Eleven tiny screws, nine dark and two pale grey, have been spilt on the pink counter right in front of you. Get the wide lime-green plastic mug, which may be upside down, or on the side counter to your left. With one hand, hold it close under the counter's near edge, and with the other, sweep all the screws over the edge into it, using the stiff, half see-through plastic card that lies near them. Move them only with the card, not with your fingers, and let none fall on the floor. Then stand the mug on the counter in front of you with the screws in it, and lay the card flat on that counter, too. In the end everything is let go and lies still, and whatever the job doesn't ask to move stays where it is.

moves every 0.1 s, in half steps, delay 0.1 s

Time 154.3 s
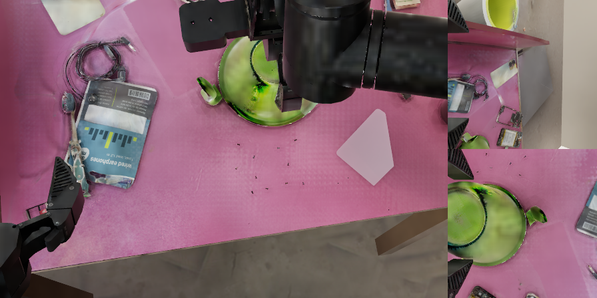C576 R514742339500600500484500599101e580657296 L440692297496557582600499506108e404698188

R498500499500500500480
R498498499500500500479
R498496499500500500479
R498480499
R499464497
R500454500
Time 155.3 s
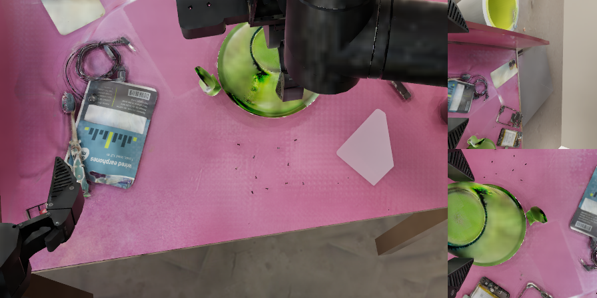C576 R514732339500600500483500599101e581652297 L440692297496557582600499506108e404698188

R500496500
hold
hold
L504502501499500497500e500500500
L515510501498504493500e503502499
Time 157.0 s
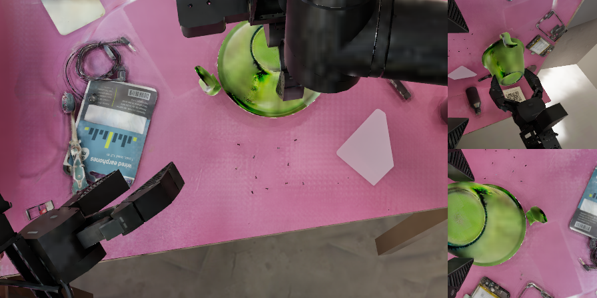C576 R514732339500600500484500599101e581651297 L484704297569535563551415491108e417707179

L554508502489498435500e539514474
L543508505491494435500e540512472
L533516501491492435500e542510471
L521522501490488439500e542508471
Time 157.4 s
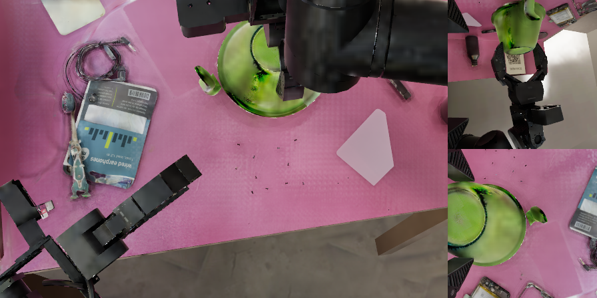C576 R514732339500600500484500599101e581651297 L493703298576501565505400495108e426710174

L513528498490484443500e543506469
L509532493494482447500e543504469
L505540487495480449500e542502471
L502546482493478453500e542500472
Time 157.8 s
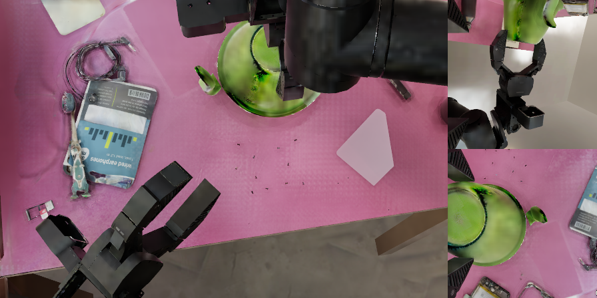C576 R514732339500600500484500599101e581651297 L494707297561473574465406495108e434711168

L502550475493478459500e542498472
L503550467493478466500e539496474
L503548463494478468500e537494475
L504544459495480473500e536494477
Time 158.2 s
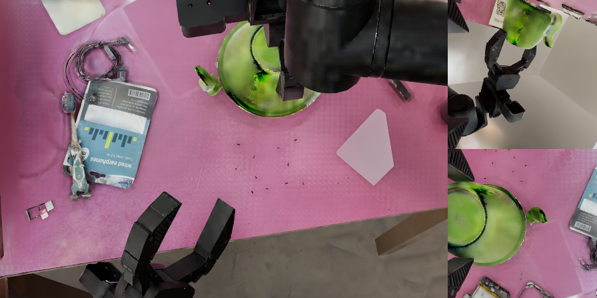C576 R514732339500600500484500599101e581651297 L493715292538461584442419489108e442710163

L507542458495482477500e533494480
L507536458497482480500e528494482
L508532460495484483500e524494485
L508526465496488488500e520494486
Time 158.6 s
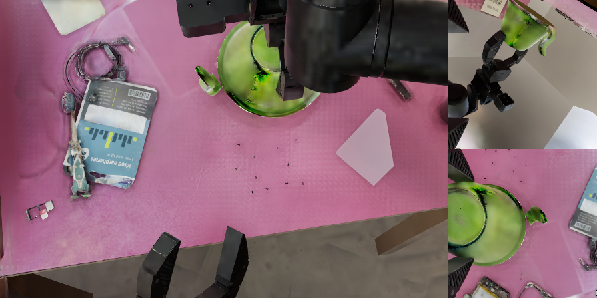C576 R514732339500600500484500599101e581651297 L493721284520458588432429481108e448709160

L507522469497492490500e517494489
L506516477498494495500e513496492
L505510487499496497500e508498496
L504506495e504500499
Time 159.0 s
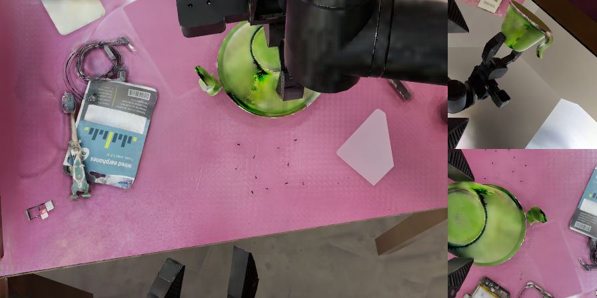C576 R514732339500600500484500599101e581651297 L494724279514458590430432478108e451708158

L503504499
L501502498
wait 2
R500502494499498504490e511502500
R499506478496492511490e534504495
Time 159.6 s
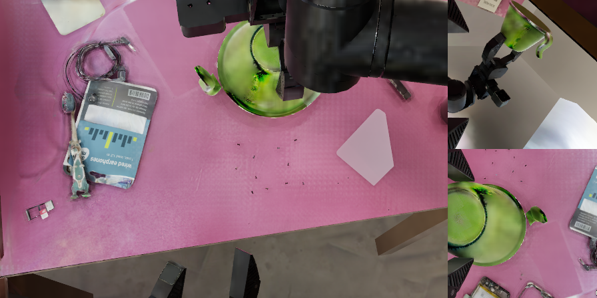C576 R514732339499600500483500599101e583651296 L494724279513458590430432478108e451708158

R497510456493484521490e564506489
R490506428489478530490e588508480
R482492402490476541490e607508468
R475470381488476551490e621504454
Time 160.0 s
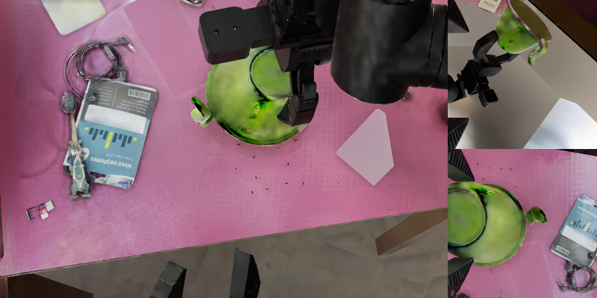C576 R511732327482598493471502596101e595652293 L494724279513458590430432478108e451708158

R472444365488482557490e623502440
R470418358487488559490e619498430
R470398358488494557490e606494423
R474390370487500553490e590490422
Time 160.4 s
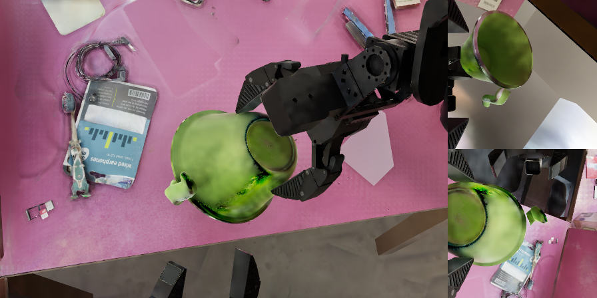C576 R503715296441578479461495592101e620652280 L494724279513458590430432478108e451708158

R482396390488502545490e572490428
R488418419490504533490e553492442
R494450451495504520490e530494464
R499480480499502508490e512498483
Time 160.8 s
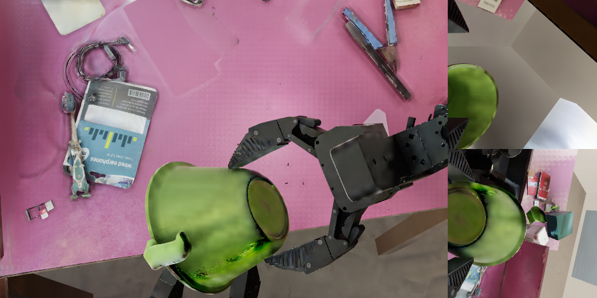C576 R500698278423559476464491593101e632650269 L494724279513458590430432478108e451708158

R500496494
hold
hold
hold
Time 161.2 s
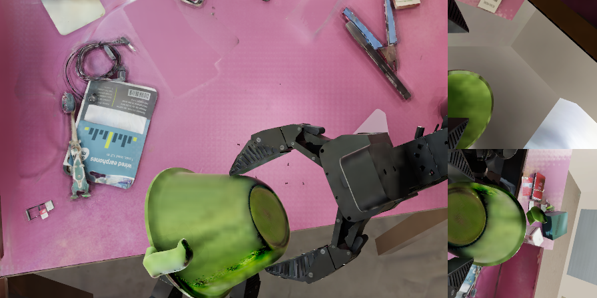C576 R500698278423559476465491593101e633650267 L494724279513458590430432478108e451708158

hold
hold
hold
L501498503500500500460
L504496506500500500460
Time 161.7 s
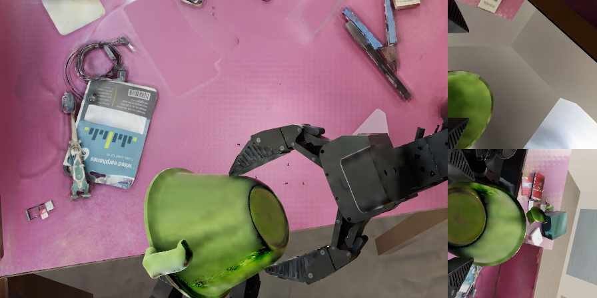C576 R500698278422559476465491593101e633650267 L494724279513458590430432478104e451708158

L509490510500500500460
L512484515500500500460e486508514
L513478517503500499472e483510517
L515474516503500499483
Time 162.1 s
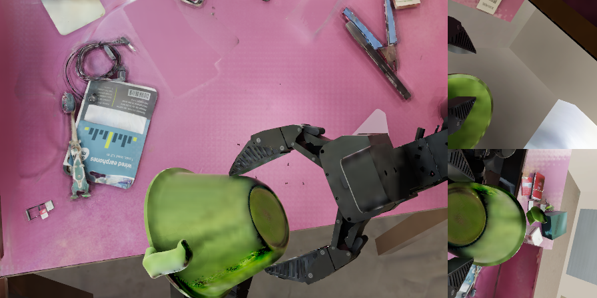C576 R500698278422559476465491593101e633650267 L497723281514459590430431479051e450709159

L513474517503500499493
L513472517e495508515
L510474519e489510517
L513474517
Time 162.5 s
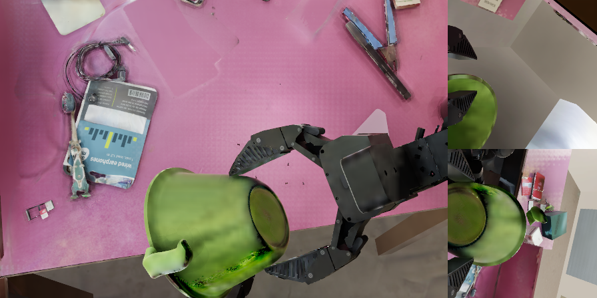C576 R500698278422559476465491593101e633650267 L499720284514458590430431479045e450710161

L509480512501500498460
L506484508501500498460
L502488505502500501466e488506510
L501494504502500501485e488504510
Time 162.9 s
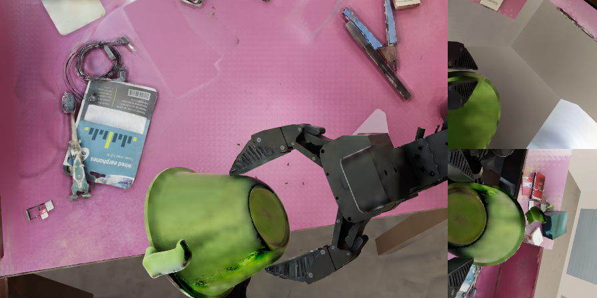C576 R500698278423559477465491593101e633650267 L500717285513458590430432479011e450711162

L501496503500500500490
L501496503500500500490
L501496503501500498490
L501496503
L501496503
L501496503
L501496503
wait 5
R501500498498500499514
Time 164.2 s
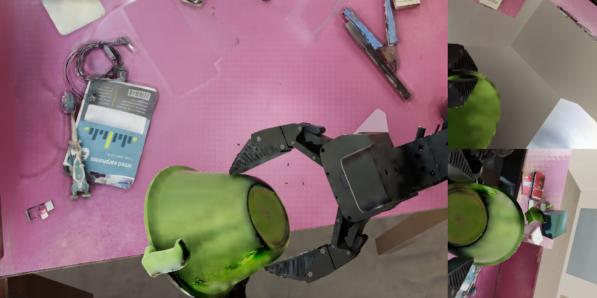C576 R500698278422559477465491593101e633650267 L500717285513458590430432478011e449712163

R501500498498500499508
R501502498498498499506
hold
R501502504
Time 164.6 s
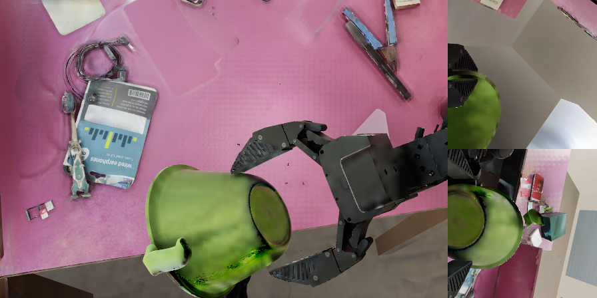C576 R500697277423558475464492593107e633650267 L501717286513458590430432479011e449712163

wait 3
R506498502
R509494503
R523486508
R532476511
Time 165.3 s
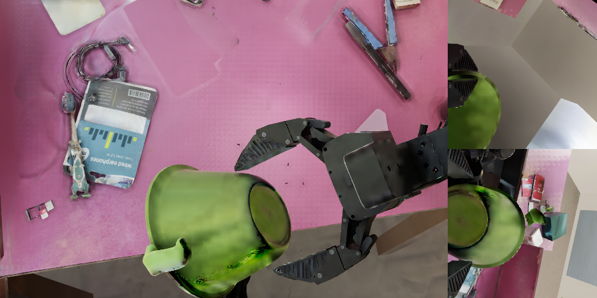C576 R502697278423559475464492593107e635649265 L501717286513458590430432478011e449712163

R545466518
R553458519
R554458521
R550462520
